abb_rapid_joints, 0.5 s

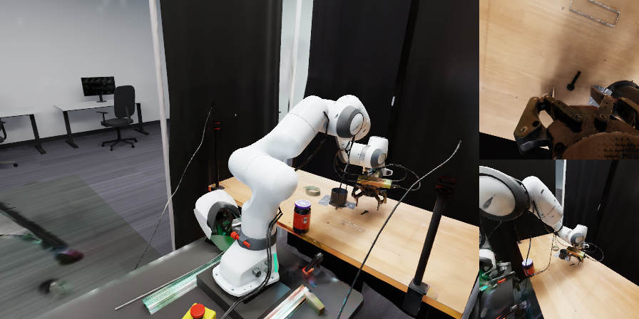R joints -5 51 5 -84 -8 129 -20, 691 -21 18, -9 -4 -100, -39 92 0, 88. Camera -542 -565 696, 60 73 -34, 77 -63 0
MoveAbsJ [-5.2,51.1,5.1,-83.5,-8.0,129.3,-20.3], vmax, fine, tool0;
g_MoveTo 87.6;

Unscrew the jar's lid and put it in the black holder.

MoveAbsJ [-5.3,33.1,5.8,-100.9,-6.0,129.3,-15.2], vmax, fine, tool0;
